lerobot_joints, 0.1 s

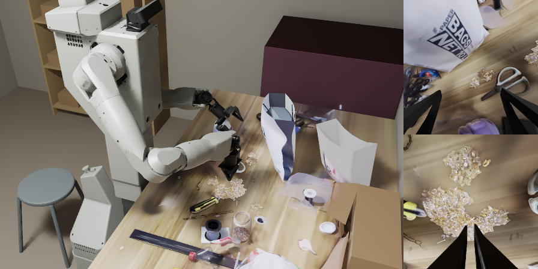R joints -52 -25 86 87 37 10 76, 490 27 58, 0 0 -100, 25 97 0, 10. L joints -24 10 1 -128 -33 47 26, 452 257 193, 79 3 -62, -30 -85 -43, 90. Camera 884 -1454 1347, -28 78 -56, 94 34 0
{"right_j1.pos": -51.6, "right_j2.pos": -24.9, "right_j3.pos": 86.2, "right_j4.pos": 87.1, "right_j5.pos": 37.5, "right_j6.pos": 9.8, "right_j7.pos": 76.0, "right_grip.pos": 11, "left_j1.pos": -24.3, "left_j2.pos": 10.1, "left_j3.pos": 1.0, "left_j4.pos": -128.3, "left_j5.pos": -32.7, "left_j6.pos": 46.9, "left_j7.pos": 26.4, "left_grip.pos": 100}

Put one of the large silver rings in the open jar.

{"right_j1.pos": -52.5, "right_j2.pos": -28.5, "right_j3.pos": 84.7, "right_j4.pos": 88.8, "right_j5.pos": 35.8, "right_j6.pos": 10.0, "right_j7.pos": 76.5, "right_grip.pos": 4, "left_j1.pos": -24.7, "left_j2.pos": 10.0, "left_j3.pos": 1.1, "left_j4.pos": -128.4, "left_j5.pos": -32.7, "left_j6.pos": 46.7, "left_j7.pos": 26.2, "left_grip.pos": 99}
